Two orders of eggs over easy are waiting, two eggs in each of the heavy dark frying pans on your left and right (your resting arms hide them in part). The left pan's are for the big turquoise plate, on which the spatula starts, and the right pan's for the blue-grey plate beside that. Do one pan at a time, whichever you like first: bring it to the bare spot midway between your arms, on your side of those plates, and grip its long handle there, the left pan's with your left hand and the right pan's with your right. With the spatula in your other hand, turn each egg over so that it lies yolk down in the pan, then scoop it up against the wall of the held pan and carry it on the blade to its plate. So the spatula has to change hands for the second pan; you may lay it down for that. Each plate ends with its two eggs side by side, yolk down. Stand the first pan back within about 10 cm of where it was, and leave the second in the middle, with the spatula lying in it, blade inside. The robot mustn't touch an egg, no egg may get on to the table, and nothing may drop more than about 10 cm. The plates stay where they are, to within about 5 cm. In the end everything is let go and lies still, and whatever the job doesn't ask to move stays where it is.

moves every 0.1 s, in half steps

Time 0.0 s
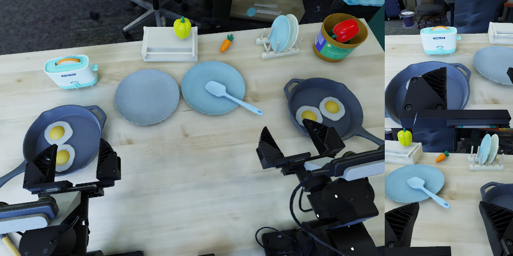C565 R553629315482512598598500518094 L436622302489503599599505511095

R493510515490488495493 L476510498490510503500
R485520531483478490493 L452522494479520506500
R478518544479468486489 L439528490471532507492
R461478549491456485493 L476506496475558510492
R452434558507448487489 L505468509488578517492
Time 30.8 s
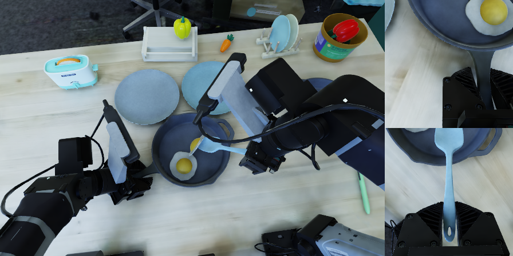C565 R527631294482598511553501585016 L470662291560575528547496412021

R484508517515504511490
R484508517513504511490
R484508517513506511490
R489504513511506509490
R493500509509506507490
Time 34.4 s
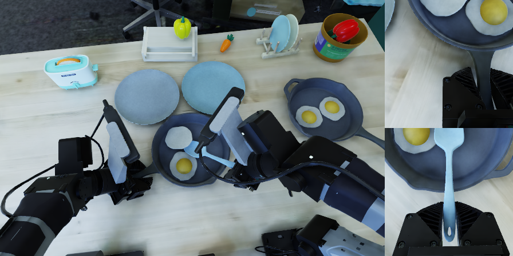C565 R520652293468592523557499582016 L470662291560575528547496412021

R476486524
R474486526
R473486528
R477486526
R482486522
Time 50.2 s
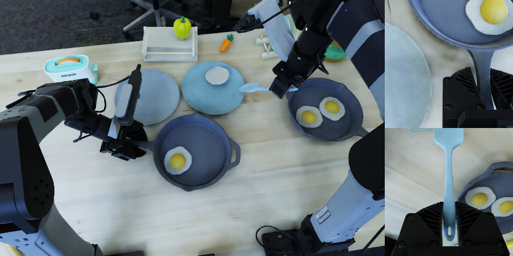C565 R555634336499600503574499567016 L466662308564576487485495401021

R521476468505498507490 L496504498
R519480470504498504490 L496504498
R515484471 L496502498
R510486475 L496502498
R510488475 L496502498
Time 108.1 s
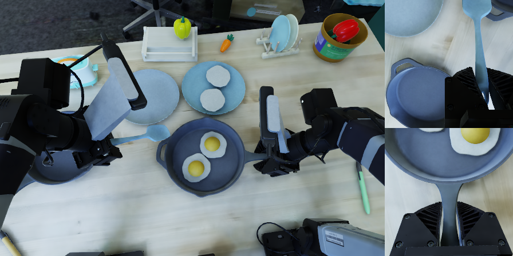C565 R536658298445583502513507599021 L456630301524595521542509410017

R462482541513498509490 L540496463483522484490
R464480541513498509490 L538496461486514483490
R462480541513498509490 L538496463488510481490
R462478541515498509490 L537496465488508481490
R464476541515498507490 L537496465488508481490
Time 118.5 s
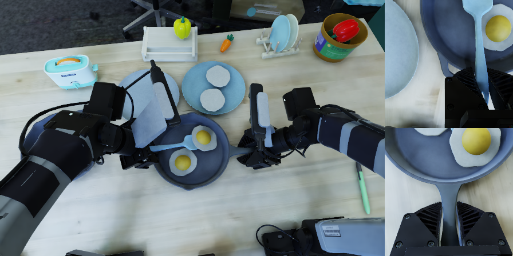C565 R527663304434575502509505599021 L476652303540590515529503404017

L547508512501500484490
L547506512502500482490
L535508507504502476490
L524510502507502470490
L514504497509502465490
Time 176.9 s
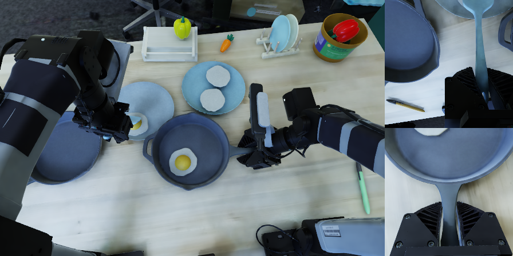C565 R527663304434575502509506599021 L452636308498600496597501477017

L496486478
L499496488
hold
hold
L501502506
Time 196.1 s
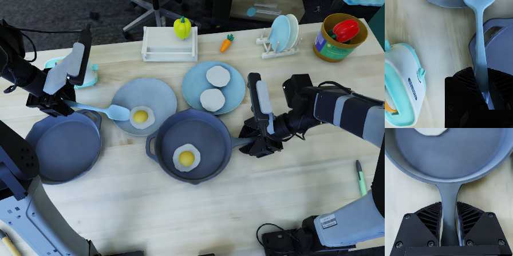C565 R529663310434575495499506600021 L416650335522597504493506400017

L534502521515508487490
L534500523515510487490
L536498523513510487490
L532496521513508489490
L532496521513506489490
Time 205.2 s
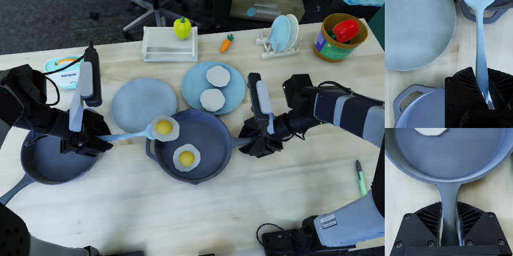C565 R529663310434575495499506600021 L448644307552585505519494402017

L512486483517488510490
L512494481515490509490
L509496485513492509490
L507496493513494509490
L504496496513496515490
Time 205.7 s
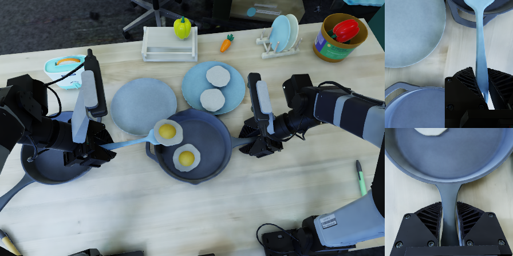C565 R529663310434575495499506600021 L451643301551586508526494404017

L502498498510496521490
L498498500510498523490
L494500503510498527490
L491504505507498531490
L491506505507500533490
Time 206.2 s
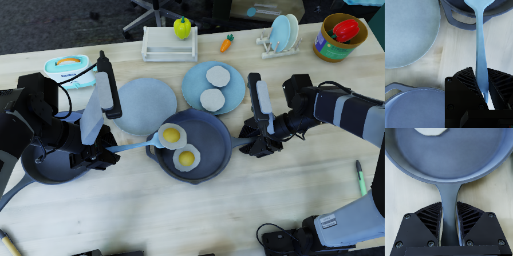C565 R529663310434575495499506600021 L454642299544590506526494404017

L491504505507500535490
L485500511509498529490
L481496514512498523490
L478494516514498517490
L480492518517500516490
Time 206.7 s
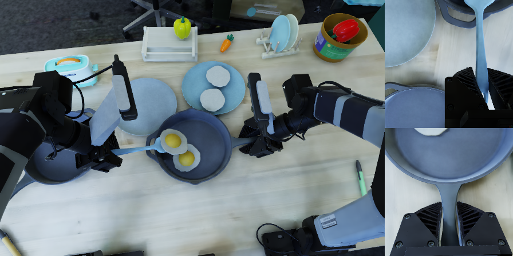C565 R529663310434575495499506600021 L454644298536593503527492404017

L482490518517500514490
L484490519517500514490
L488492517515500511490
L493498513509502507490
L495504510506500505490
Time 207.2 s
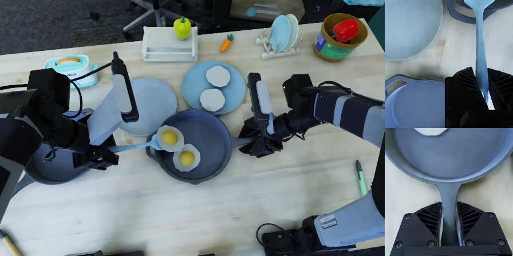C565 R529663310434575495499506600021 L453642299531595509527500404017

L498506504
L500506500
hold
hold
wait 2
L506488499495502506490
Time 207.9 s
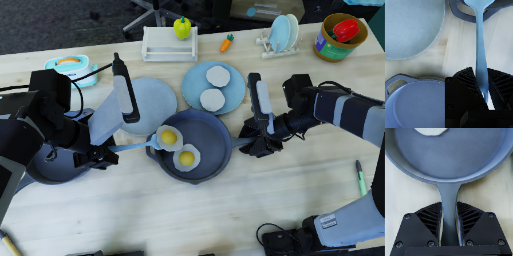C565 R529663310434575495499506600021 L452643300530595509527501404017

L510478499493502513490
L512466501492502519490
L508460503490498523490
L502464498486496525490
L499472492479494526490
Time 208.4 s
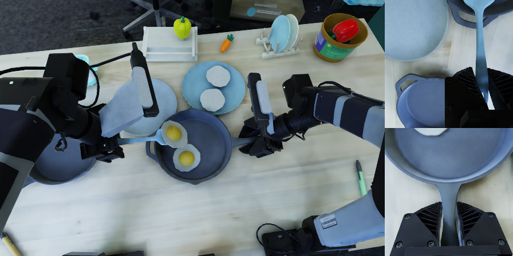C565 R529663310434575495499506600021 L457636302520598510523505403017

L497478490477494528490
L497478490479492528490
L497478490481492530490
L497476490481492530490
L497478492481494532490
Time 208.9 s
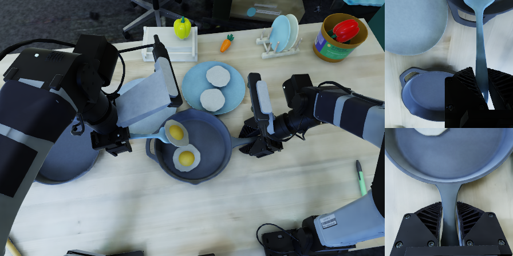C565 R529663310434575495499506600021 L460631303505600504524503403017

L495478491481494532490
L493484489483494527490
L489490487484494519490
L493494489489494509490
L501496494492496503490
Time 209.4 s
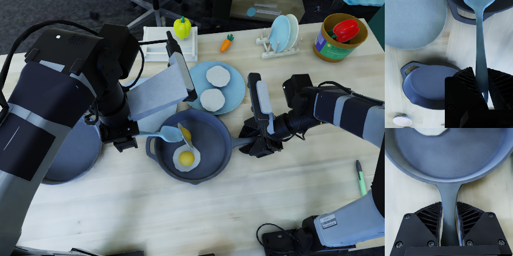C565 R529663310434575495499506600021 L462629303497600501525501403017

L510502499494498497490
L518506504495498491490
L522514506497500486490
L525518508499500484490
L526522506500500482490
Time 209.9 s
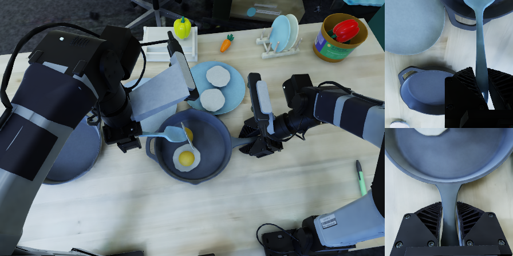C565 R529663310434575495499506600021 L465630303501600500526500403017

L520516506499500486490
L519510508501500486490
L519506510503500486490
L517510508503500484490
L518510506503500484490
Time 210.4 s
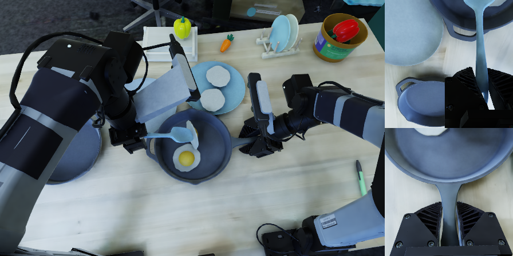C565 R529663310434575495499506600021 L468633304507600500526498403017

L514504505503500486490
L509498507503500490490
L505494507503500492490
L504494504503500494490
L502496504
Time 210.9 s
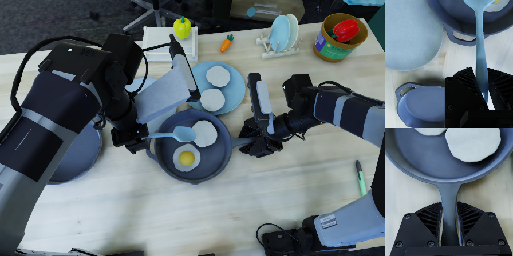C565 R529663310434575495499506600021 L469634304510600501526499403017

L502496504
L500496502
hold
hold
hold
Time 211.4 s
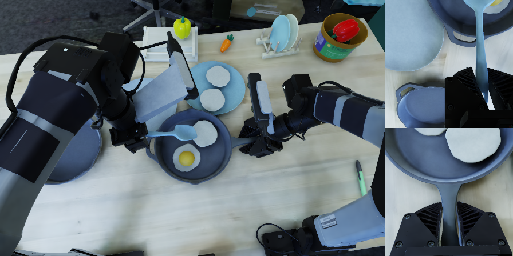C565 R529663310434575495499506600021 L469633305512599502526499403017

hold
hold
hold
L498510478500486500490
L496520455500472498490
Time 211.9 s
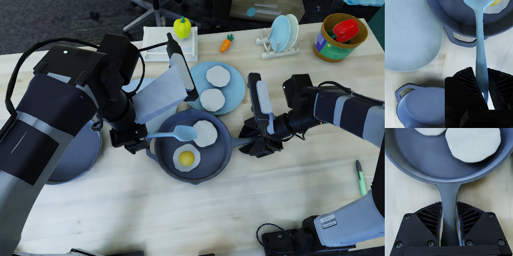C565 R529663310434575495499506600021 L469634303512599502527498404017

L498528438500462498490
L502526440502456496490
L508528459504458496490
L511532471504460498490
L511536489504470500490
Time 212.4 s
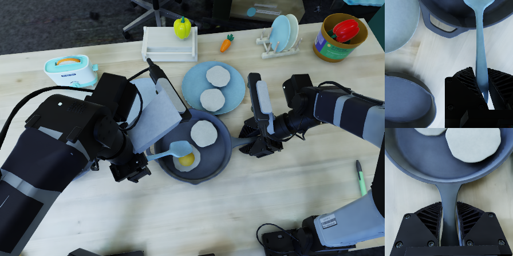C565 R529663310434575495499506600021 L469640290514599504547497412017

L510538503504478500490
L509538515506484503490
L508538519506490503490
L514530523508494501490
L518522528508494499490
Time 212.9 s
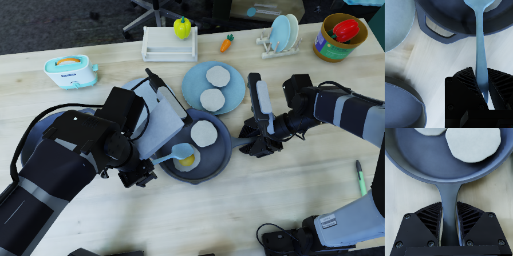C565 R529663310434575495499506600021 L470646290515599506553497415017

L523518530508496499490
L525518530506496497490
L526522526504496496490
L524524522
L524524518500496498490
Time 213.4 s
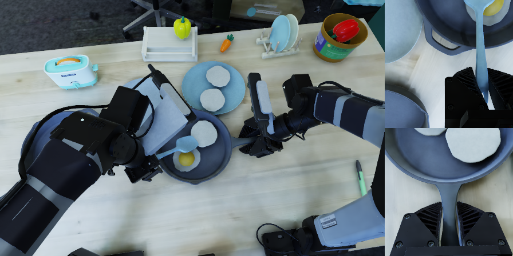C565 R529663310434575495499506600021 L474647294517598511553500415017

L524522518
L524522518500498496490
L522522518
L521522514500498498490
L517520512
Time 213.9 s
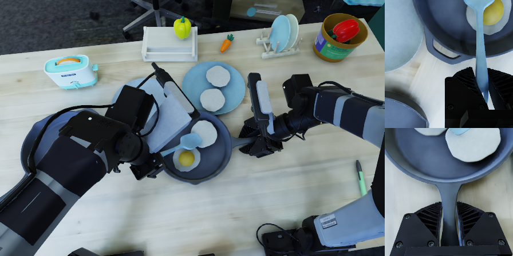C565 R529663310434575495499506600021 L476648296519597513553501415017

L513516509
L511516507
L510516505
L510516505
L506514505
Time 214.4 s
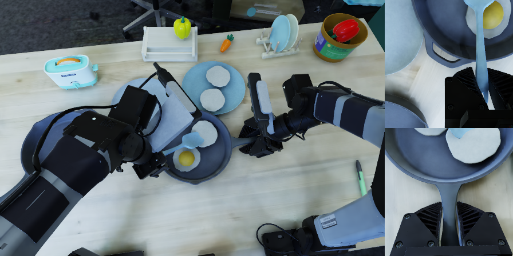C565 R529663311434575495499506600021 L477649297519597513554501416017

L504512502
L502510502
L502508502
L502506502
L500504502
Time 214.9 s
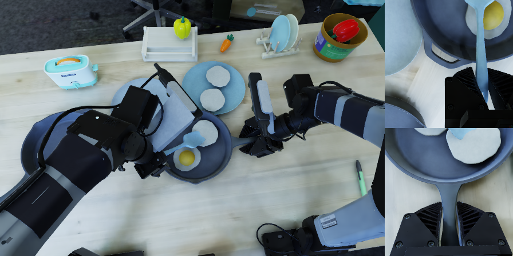C565 R529663311434575495500506600021 L478650297519597512555500416017

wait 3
L490490495
L483478488
L463466493498508504490
L444454495497514506490
L426442501495526510490
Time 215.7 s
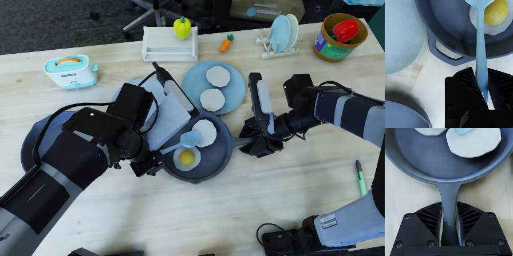C565 R529663311434575495500506600021 L474649298518598512552501415017

L419432507493532509490
L421432507493540511490
L424438499489544513490
L427442491485546513490
L427442489485546513490
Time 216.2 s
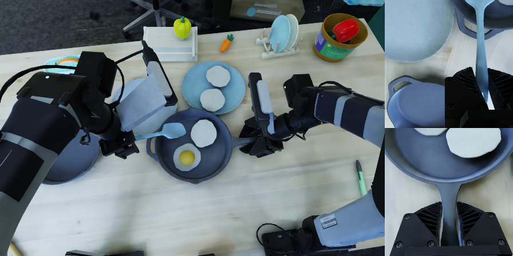C565 R529663311434575495500506600021 L460640306514599508534503406017

L455454488487536511490
L484468482487528507490
L500478480487520507490
L500482478489514505490
L500480482491510505490
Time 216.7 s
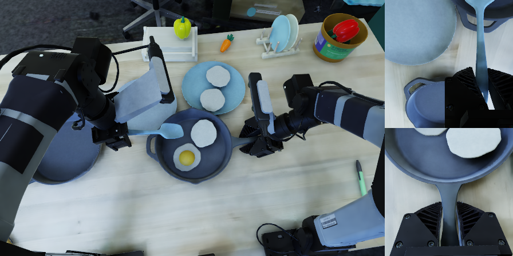C565 R529663311434575495500506600021 L459638308513599503521501402017

L497476484494508503490
L499476488496508504490
L501478488496506504490
L501478488494506503490
L499476490496506504490
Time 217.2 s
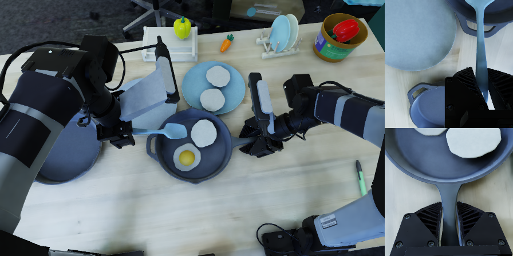C565 R529663311434575495500506600021 L461639309513599503518501402017

L493476487496504504490
L490476481496502504490
L490476481496502504490
L490476481496502504490
L490478481496502504490
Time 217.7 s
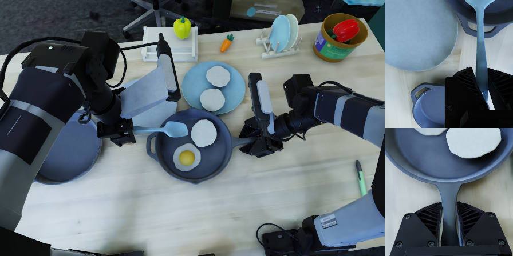C565 R529663311434575495500506600021 L461637310512599503516501401017

L490486479494500503490
L492492481494500503490
L493494485
L497494494
L498494500
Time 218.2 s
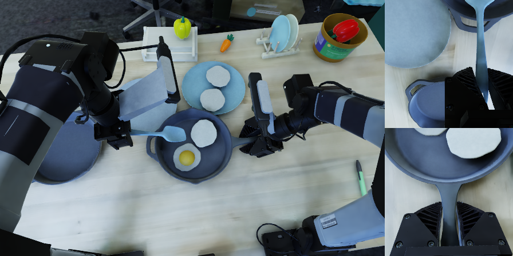C565 R529663311434575495500506600021 L460636307510599499516497401017

L500494502
L502494504
L502496502
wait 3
L503502486504486496490
L505508470507470493490
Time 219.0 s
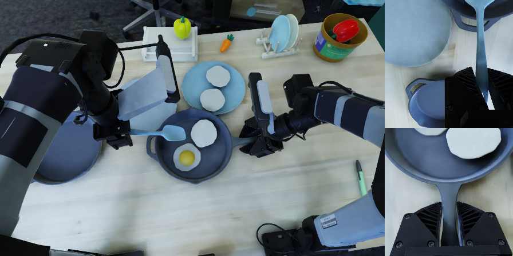C565 R529663311434575495500506600021 L460635306511599501518499402017

L510518459507458491490
L516526457505452488490
L525532470507448487490
L532534475507446485490
L538532477509444485490
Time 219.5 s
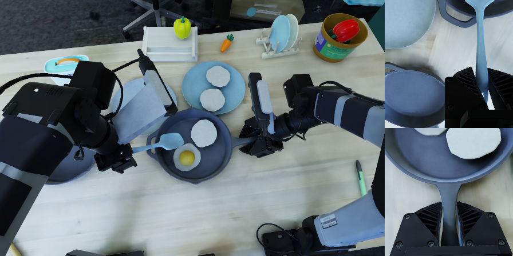C565 R529663311434575495500506600021 L462638295512599506543500410017

L540528482510444483490
L543528486512444483490
L543530488511442485490
L545530492511442485490
L543530496511440487490
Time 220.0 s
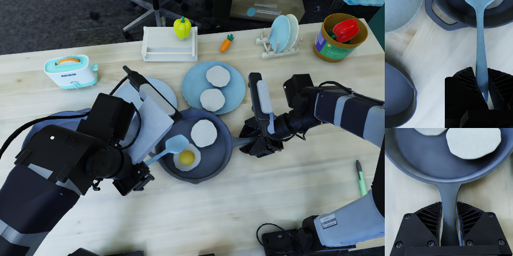C565 R529663311434575495500506600021 L470641287516598515567500426017

L540534504511442487490
L537538507511444489490
L525546516511456491490
L514546523511468493490
L507542529511478495490
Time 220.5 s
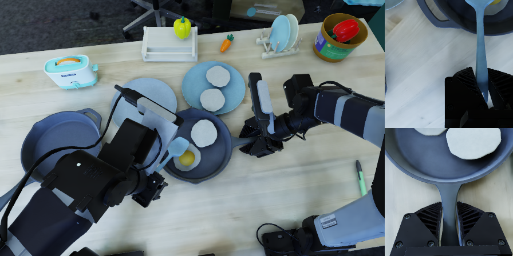C565 R529663311434575495500506600021 L474647284515597519582498443017

L509536531511486495490
L509532529511490495490
L510526527510492497490
L506528523508494499490
L506530523508494499490
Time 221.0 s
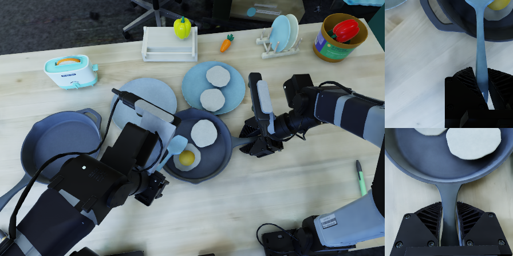C565 R529663311434575495500506600021 L475650285516596522584498446017

L506534521506496499490
L506534519506496499490
L506528519506496499490
L506524519506496499490
L506522519506496501490
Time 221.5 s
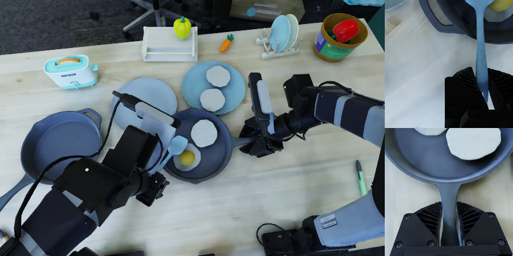C565 R529663311434575495500506600021 L475652286516596522584499446017

L504520516
L504520516
L503522514
L505518514
L505510514
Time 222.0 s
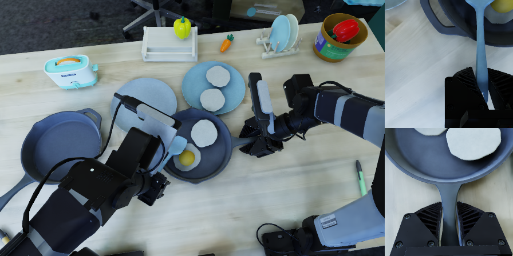C565 R529663311434575495500506600021 L475655287515596523585500447017

L505500513
L503500506
hold
hold
hold
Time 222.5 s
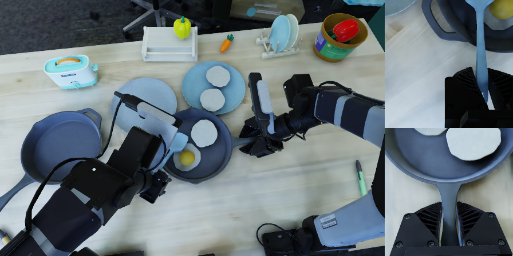C565 R529663311434575495500506600021 L476655288515595525585500448017

hold
L498500498498502500519
L498500498498502500519
L498500498498500500516
hold
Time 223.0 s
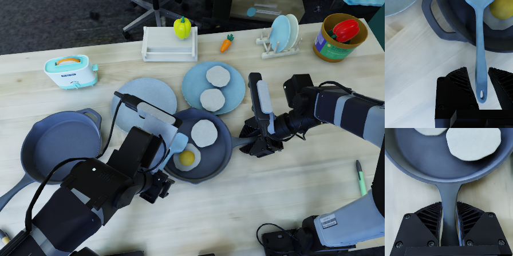C565 R529663311434575495500506600021 L476655288515595525585500448034

hold
hold
L502500498509500493500
L504498500517500488500
L506494503528498482500
L513482513536498477500
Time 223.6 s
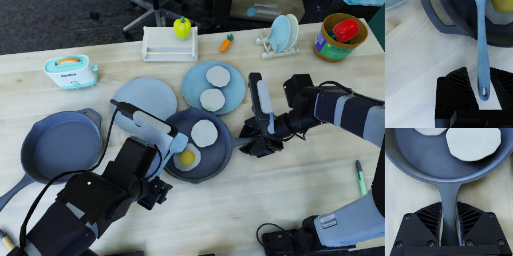C565 R529663311434575496500506600021 L474657286518594530585500448034

L518476524541496474500
L518476528541494474500
L518476526530496479500
L516476524522496484500
L516476524515498489500
